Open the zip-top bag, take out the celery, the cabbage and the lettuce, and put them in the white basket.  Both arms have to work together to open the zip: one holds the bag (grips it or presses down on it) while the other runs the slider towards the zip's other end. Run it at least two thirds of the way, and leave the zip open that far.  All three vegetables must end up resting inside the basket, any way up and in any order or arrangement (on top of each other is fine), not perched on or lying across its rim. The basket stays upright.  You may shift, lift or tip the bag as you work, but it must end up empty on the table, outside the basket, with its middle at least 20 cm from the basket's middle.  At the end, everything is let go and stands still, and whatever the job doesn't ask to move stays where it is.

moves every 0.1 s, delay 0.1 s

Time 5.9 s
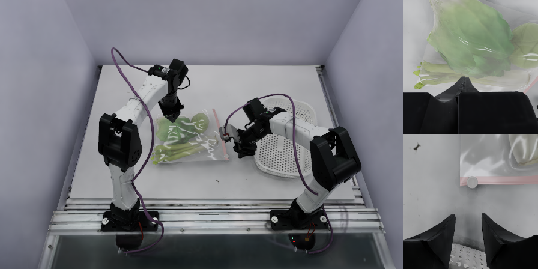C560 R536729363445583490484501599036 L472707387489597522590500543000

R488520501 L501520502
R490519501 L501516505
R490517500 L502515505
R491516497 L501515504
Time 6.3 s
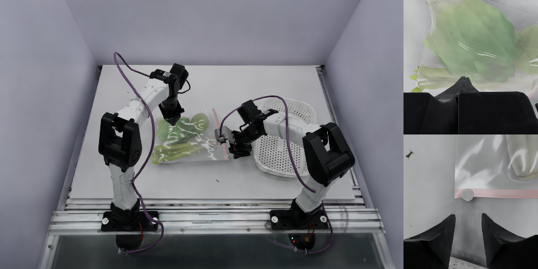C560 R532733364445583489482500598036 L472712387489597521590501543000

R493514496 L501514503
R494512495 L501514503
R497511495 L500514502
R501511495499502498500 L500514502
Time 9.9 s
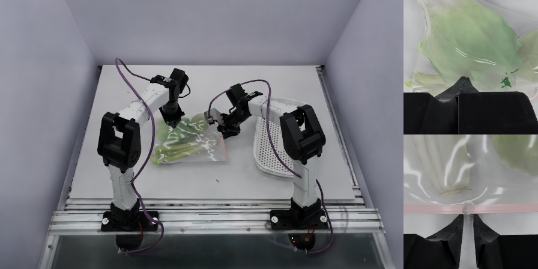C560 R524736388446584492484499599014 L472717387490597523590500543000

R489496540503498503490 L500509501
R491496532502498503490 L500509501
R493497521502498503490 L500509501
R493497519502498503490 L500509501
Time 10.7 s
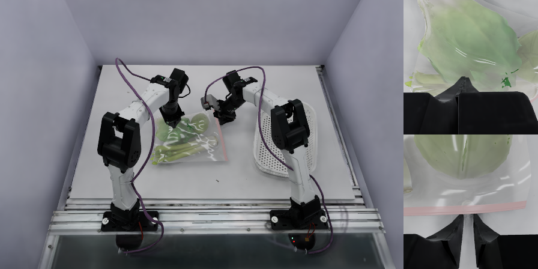C560 R521736404446584494484497599014 L472717387490597523590500543000

R494497514503498503490 L500509501
R494496514503498503490 L500509501
R494496515503498503490 L500509501
R494497513503498503490 L501509501
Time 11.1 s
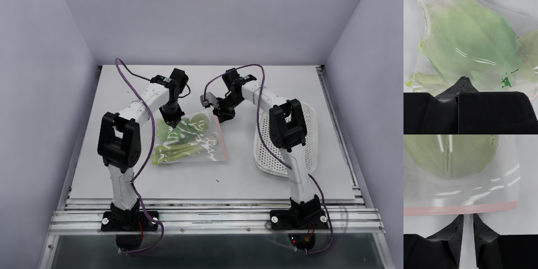C560 R520736407446584494484497599014 L472717387490597523590500543000

R494497510503498503490 L500509501
R495497508503498503490 L500509501
R495497507503498503490 L500509501
R495497507503498503490 L500509501
R495497507502498503490 L500509501
R495497507502498503490 L500509501
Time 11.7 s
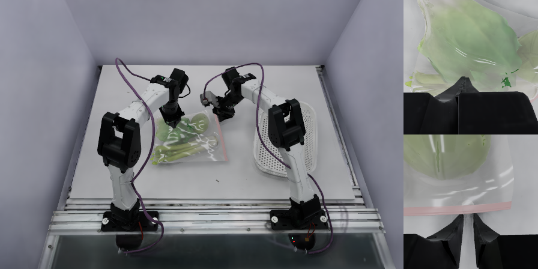C560 R520736408446584494484497599014 L472717387490597523590500543000

R496497506502498503490 L500509501
R496497503502498503490 L500509501
R496497502502498503490 L500509501
R496497502502499503490 L500509501
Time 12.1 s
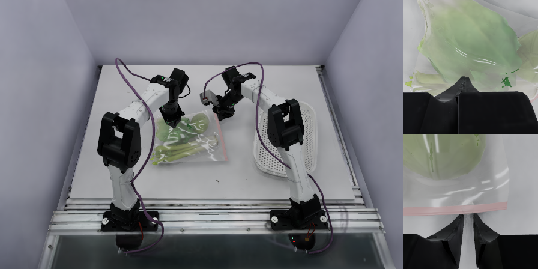C560 R520736409446584494484496599014 L472717387490597523590500543000

R497497501 L500509501
R497498501 L500509501
R497498501 L500509501
R497498500 L501509501
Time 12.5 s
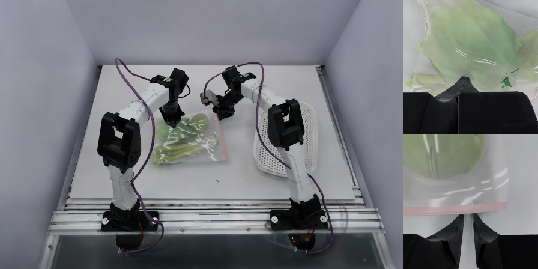C560 R520736410445583494483495598014 L472717387490597523590500543000

R498498500 L500509501
R500498500 L500509501
R500498499 L500509501
R500498498 L500509501
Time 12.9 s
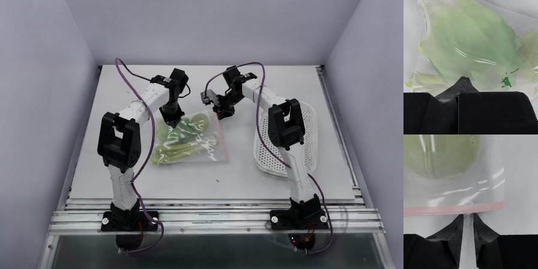C560 R519736411443582495483494598014 L472717387490597523590499543000

R501498498 L500509501
R501498498 L500509501
R501498498 L500509501
R501498498 L500509501
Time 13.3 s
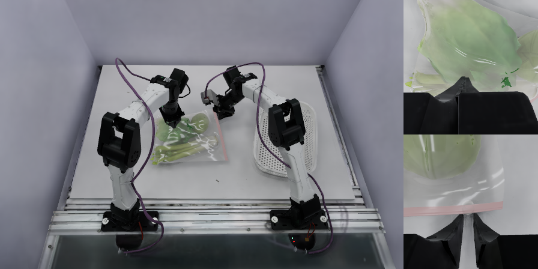C560 R519736411443582495483494598014 L473717388490597523590499543000

R501498498499500499519 L500509501
R501498498499500499519 L500509501
R501498498499500499517 L500509501
R502499497 L500509501
R504499498 L500509501
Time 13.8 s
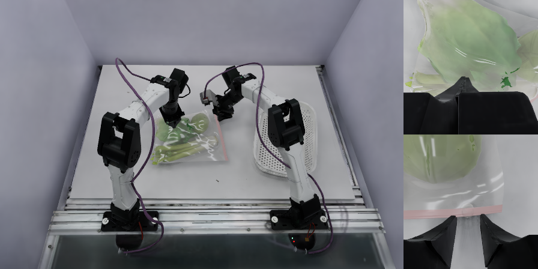C560 R518736411443582496483493598032 L473717388490597523590499543000

R504499498 L500509501
R504499498 L500509501
R513486499 L503494497
R520474501 L505479492
R524460500500502501512 L511475486501503503514
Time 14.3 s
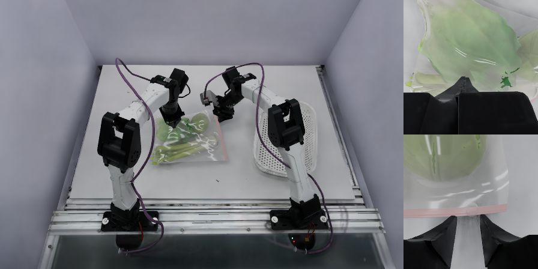C560 R519736409444582493482496598032 L473717387490597523590499543000

R526449500500504503512 L516472480503509507508
R522452499500505504509 L516474480505510508507
R520453495499505505509 L515475479507512509504
R519457491498505506509 L510476479509512510506
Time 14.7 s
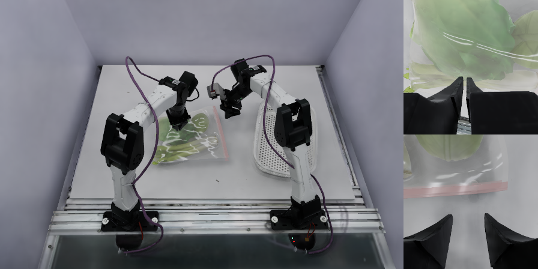C560 R526724409443582495486496599044 L479715383487596524593504536007

R518464489496506506507 L506478480508511510500
R525467486496507506510 L508482478508514512506
R531472481495507506509 L510483479509515513506
R528483481493506504507 L506485482508513511505
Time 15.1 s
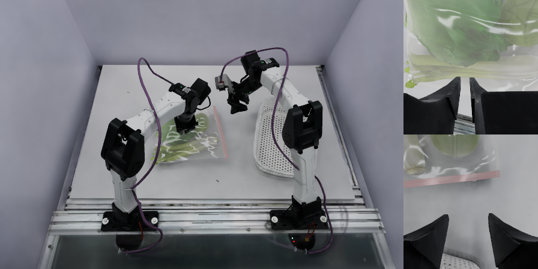C560 R531712407438579498490495599057 L484713377482593532596510525016

R531488480493506505509 L508483483509514511508
R532492479494506505509 L508481485510514511507
R532497476493505504506 L507481487510514510505
R522496484496503504500 L511481483511516512507
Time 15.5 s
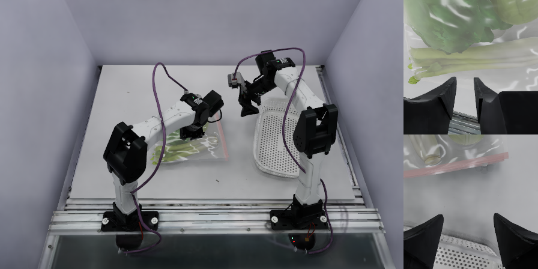C560 R541707401435576499498499600069 L488713371477589539597519512025

R510497493499501503500 L513481481512518513507
R501503495 L516481478513520514512
R500507496497499501500 L519481475513521515508
R500507497 L519481477514521515512
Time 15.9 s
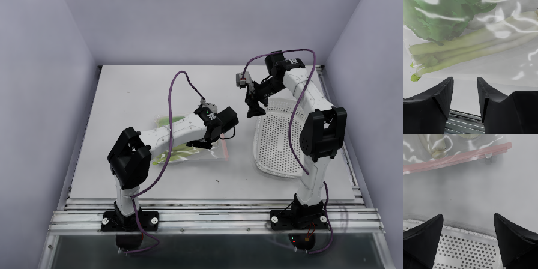C560 R545704399434575500500500600069 L495713363476583550595530496036

R500506497 L518482479514520516507
R500506498 L516486482514520517515
R501506498 L514491484513519519511
R501505499 L513496488513520521508
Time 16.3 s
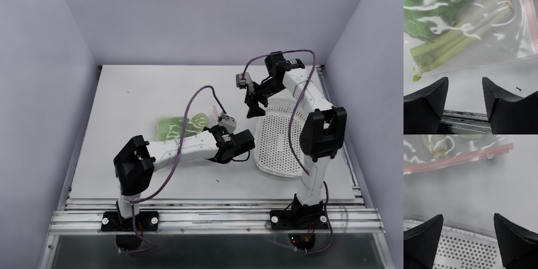C560 R545704398433574499499500600069 L504710355481574564589540481051

R501505499 L513498490513520521500
R501505500 L513498494513520521500
R502504500 L516498496513521520500
R501503501 L517499499514521519500
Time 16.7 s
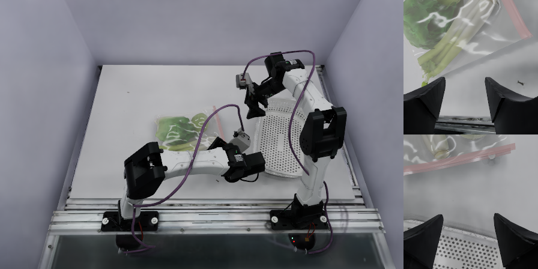C560 R545705398433574499499501600069 L510713350483565574576556468055

R501503501 L518501501514522519500
R501503501 L520503502514522519500
R500503501 L523504503514522518500
R500503501 L524505504514521517500
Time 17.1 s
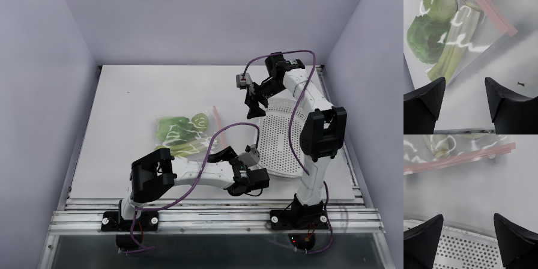C560 R545705398433574499499501600069 L514717348490556583558571460055

R500503501 L522505505513519515500
L520503506512516512500
L516500508510513509500
L512498508509510507500
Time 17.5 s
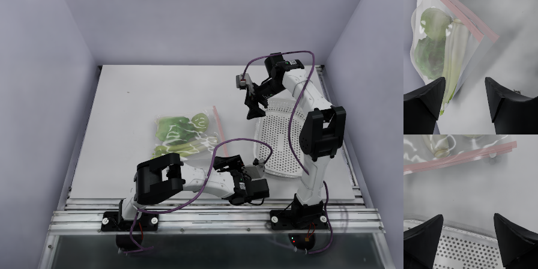C560 R545706398433574498499502600069 L519722348498548588541580457055

L509498508508508506500
L507497507507506505500
L505498507507506504500
L504498507506505504500
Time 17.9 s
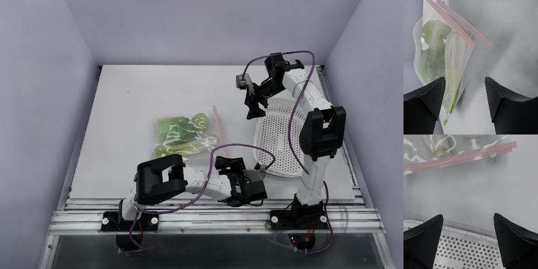C560 R545706398433574498499502600069 L521725350503545589533584457055

L503498507506504504500
L504493506505502502500
L504491506504501501500
L501492505504500502500
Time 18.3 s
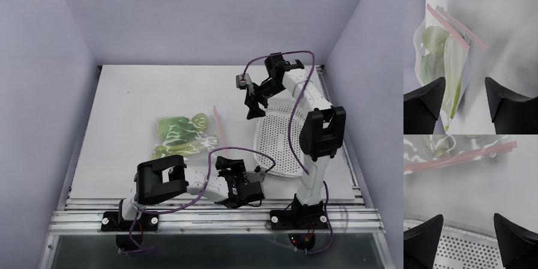C560 R545706398433574498499502600069 L521726350506543590530585457055

L500492504504500502500
L499493504503499502500
L498493504503499502500
L499493503503499502500
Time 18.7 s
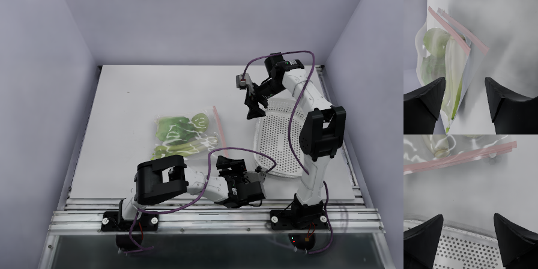C560 R545706398433574498499502600069 L522726351507542590529586458055

L500494502
L500496501
L501497501
L501498501
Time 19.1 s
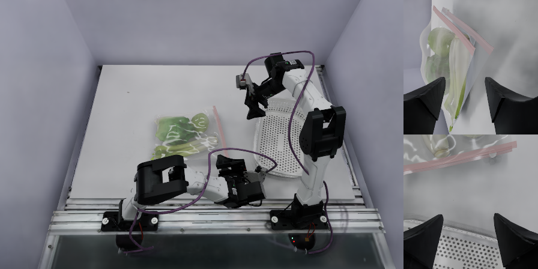C560 R545706398433574498499502600069 L521725351506540591527587460055

L502499500
L502499500
L502499500
hold
hold
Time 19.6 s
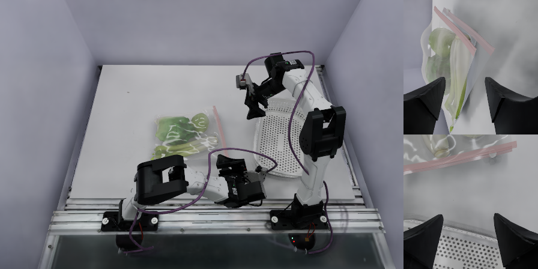C560 R545706398433574498499502600069 L522724351506540592528587460055

hold
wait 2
L496502509
L492504518500501499500
L490504526
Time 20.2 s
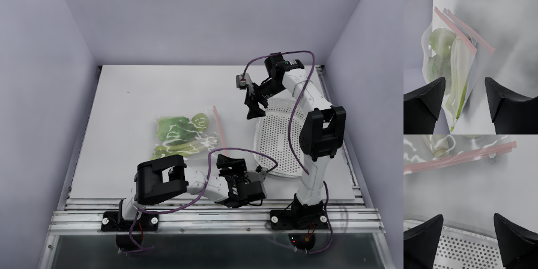C560 R545706398433574498499502600069 L522724352506540592527588460055

L489505529
L495500528498503497500
L502496527498504495500
L504495517498504494500
